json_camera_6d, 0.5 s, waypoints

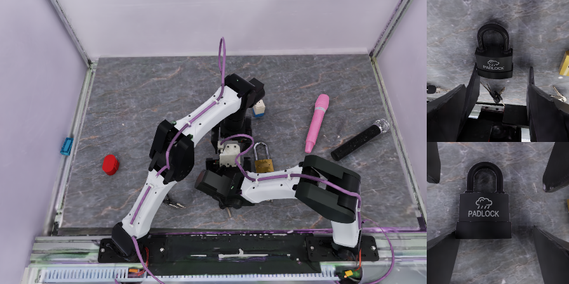R 51 94 1035, 4 -47 88, 100 -3 -6, 83. L 49 23 1006, -8 53 84, 100 8 5, 70. Camera 979, -3 -47 -88
{"right": {"position": [0.051, 0.094, 1.035], "rotation": [-0.057, -0.885, -0.463, 0.997, -0.030, -0.065], "gripper": 0.083}, "left": {"position": [0.049, 0.023, 1.006], "rotation": [0.046, -0.844, 0.535, 0.995, 0.084, 0.047], "gripper": 0.070}}

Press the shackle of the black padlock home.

{"right": {"position": [0.042, 0.074, 1.010], "rotation": [0.033, -0.859, -0.511, 0.999, 0.031, 0.011], "gripper": 0.085}, "left": {"position": [0.040, -0.002, 1.026], "rotation": [0.058, -0.898, 0.436, 0.993, 0.097, 0.068], "gripper": 0.070}}
